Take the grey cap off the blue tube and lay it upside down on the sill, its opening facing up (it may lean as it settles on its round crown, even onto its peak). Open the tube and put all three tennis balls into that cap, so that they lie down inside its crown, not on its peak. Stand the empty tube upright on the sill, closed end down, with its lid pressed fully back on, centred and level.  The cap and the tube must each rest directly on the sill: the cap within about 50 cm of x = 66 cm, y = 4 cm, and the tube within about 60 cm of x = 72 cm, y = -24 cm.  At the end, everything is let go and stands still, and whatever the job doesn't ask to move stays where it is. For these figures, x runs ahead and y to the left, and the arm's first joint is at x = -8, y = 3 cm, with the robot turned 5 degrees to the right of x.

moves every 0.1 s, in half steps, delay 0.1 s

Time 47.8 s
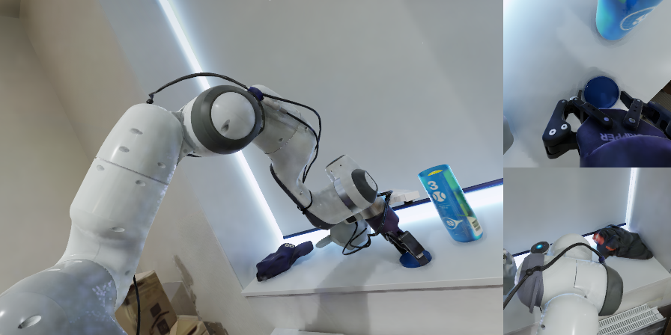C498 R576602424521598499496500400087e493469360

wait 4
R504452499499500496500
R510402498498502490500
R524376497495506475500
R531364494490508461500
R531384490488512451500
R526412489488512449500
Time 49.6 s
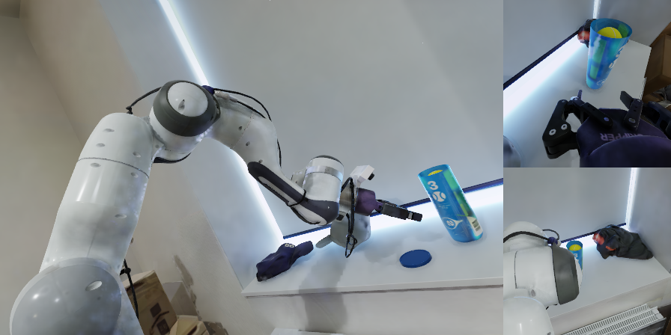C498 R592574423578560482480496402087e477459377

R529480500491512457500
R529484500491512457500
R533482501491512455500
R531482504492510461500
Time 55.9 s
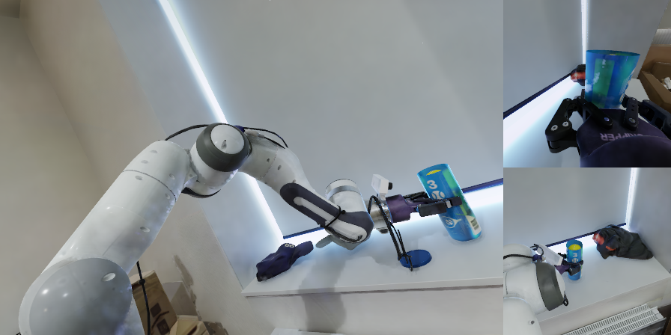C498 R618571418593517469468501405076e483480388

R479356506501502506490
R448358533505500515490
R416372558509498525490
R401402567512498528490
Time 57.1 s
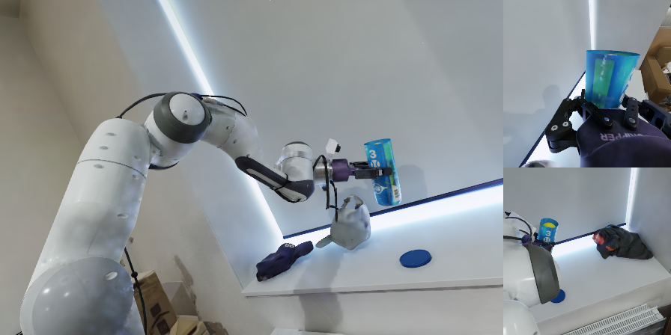C498 R597540445587542475468511406076e471457383

R436464536509496523490
R431464543511498524490
R441466532508496521490
R442464536508496521490
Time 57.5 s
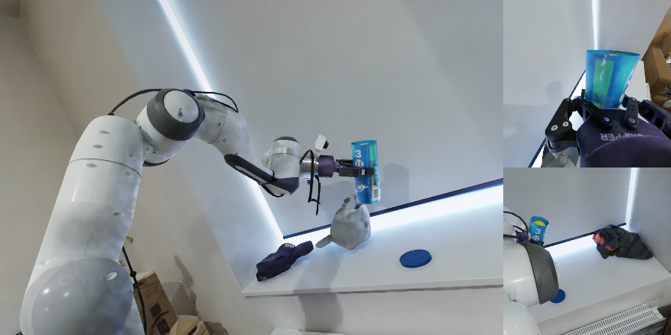C498 R589537453583552479467514407076e468454382

R443466540511498522490
R439466549511498526490
R451468539508498521490
R450468543510498520490
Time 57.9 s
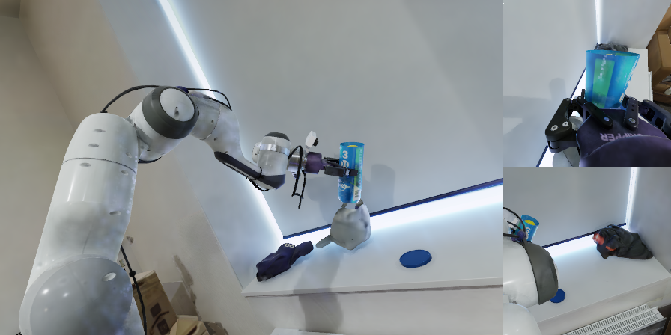C498 R581533462577562484466518408076e467452381

R448472545511498522490
R441474553513498526490
R453476540508498521490
R454486544509498523490
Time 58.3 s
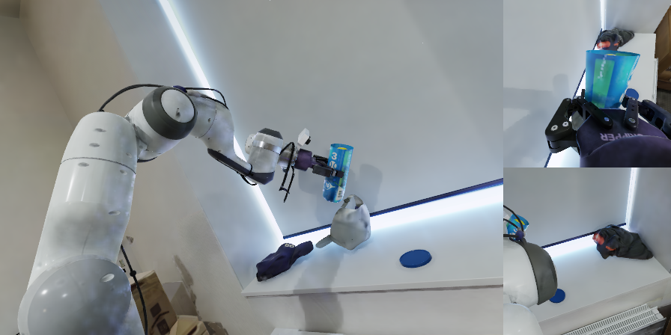C498 R573531472570571491465523409076e466452381

R452498546509500525490
R447508558512500528490e499512516
R460510545508500521490e500514518
R465528546506498519490
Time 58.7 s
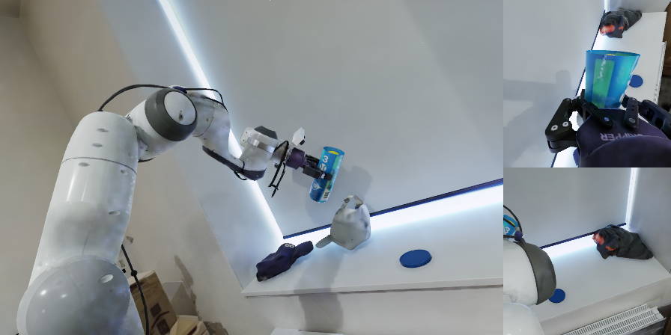C498 R566531480561579498462527411076e466453382

R467546550508498519490
R465560556510498520490
R473552548508498517490
R472556551509496516490
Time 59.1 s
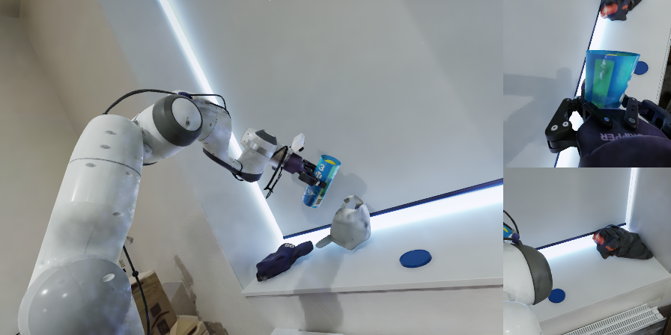C498 R560538486554584501459527413076e467456384

R470558553512496518490
R465566556514496520490
R473554546511498516490
R472558544512498518490
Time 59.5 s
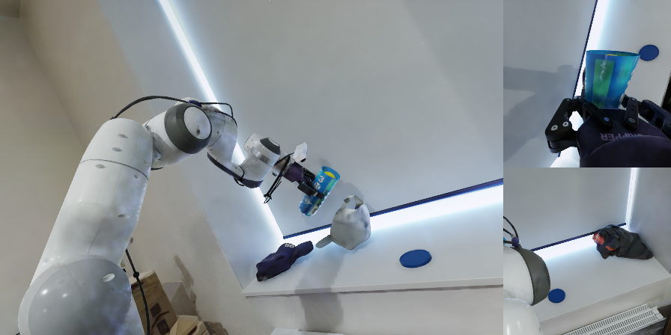C498 R555547493546588506457529414076e469460387

R472562544514498518490
R467570550517498521490
R474558540513498516490
R472560541514498518490
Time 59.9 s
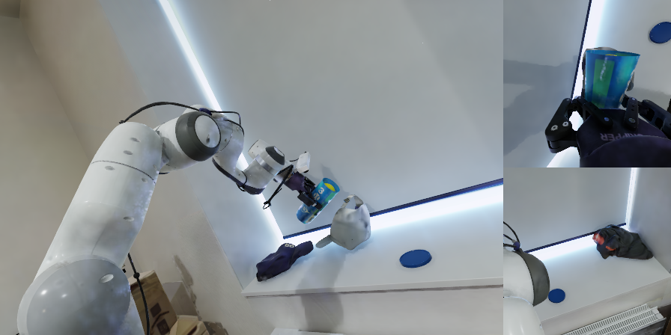C498 R550557499539591512454530416076e472465389

R470564543516498517490
R465566546516500519490
R472558541514500518490
R473554538511500516490
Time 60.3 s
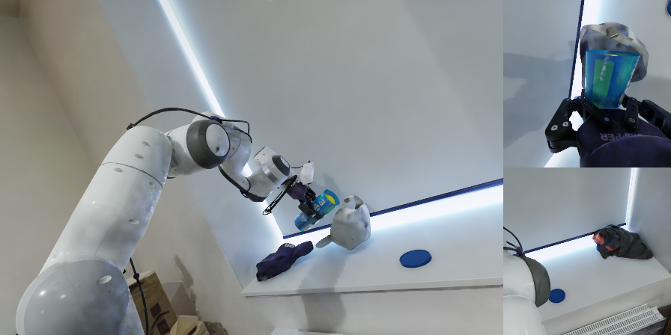C498 R545566504531593518452532419076e474470391

R479544535511498514490
R480538533511498512490
R483532528510498510490
R484528524508498509490
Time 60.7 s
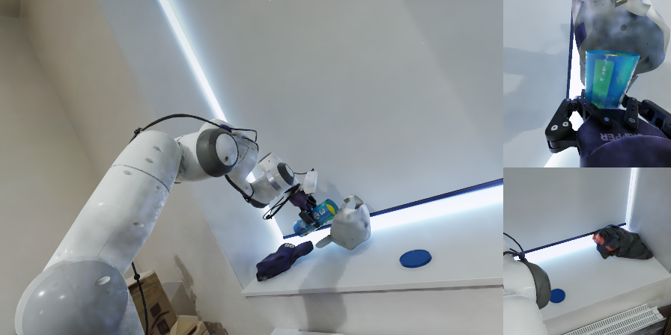C498 R542573508525594522449533421076e476474392

R488522519507496507490
R488518519506496507490
R489516517506496507490
R489516517505496505490
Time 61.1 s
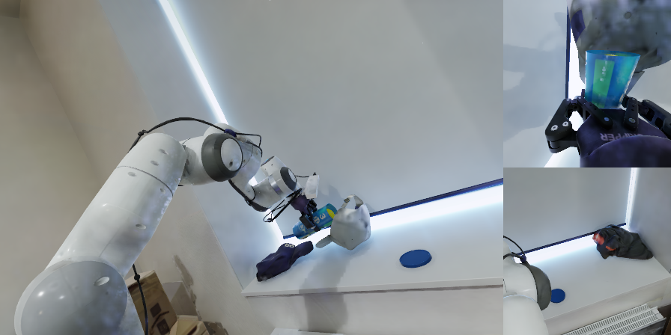C498 R540576510523594525447533422076e477477393

R489516517505496505490
R491512514505496505490
R492508510503496504490
R495504507502494502490
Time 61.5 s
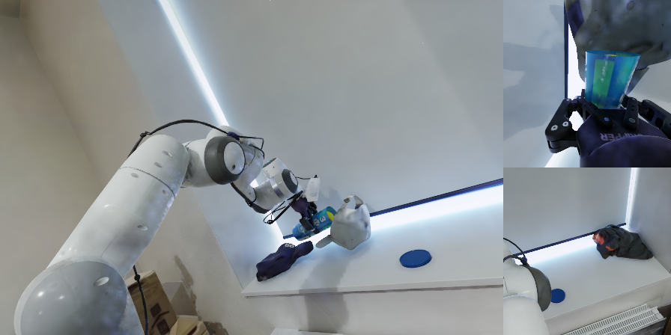C498 R539578511521594526446534423076e478478393

R495500507
R495500505
R495500505
R497502505
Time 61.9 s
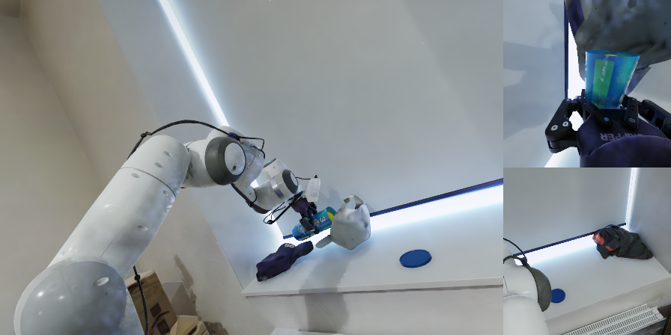C498 R539578511521594527447534422076e478479393

R496502503
hold
hold
hold
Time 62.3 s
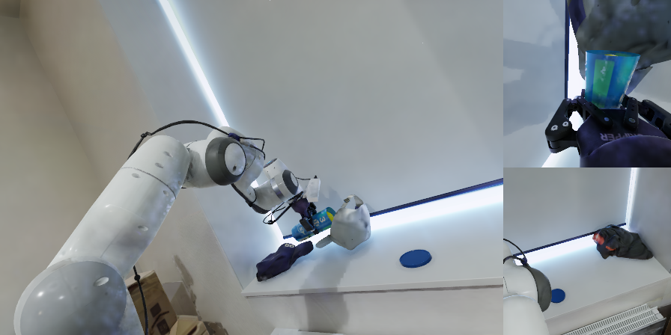C498 R539578512520594528448534421076e478479393

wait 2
R509506494509502513490
R516512489520502527490
R523512483523500532490
R531510479524500530490
